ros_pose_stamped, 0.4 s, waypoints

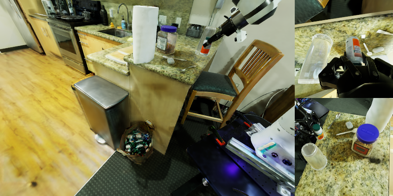R 569 -90 112, 59 22 -78, -34 94 0, 51. Camera 33 632 319, 66 -38 -65, -46 -89 6
pose: {position: {x: 0.5691, y: -0.0896, z: 0.1116}, orientation: {x: -0.165, y: 0.928, z: 0.059, w: 0.329}}
gripper: {position: 0.0507}

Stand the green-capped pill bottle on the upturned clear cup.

pose: {position: {x: 0.6070, y: -0.1272, z: 0.2733}, orientation: {x: -0.137, y: 0.935, z: 0.041, w: 0.325}}
gripper: {position: 0.0099}
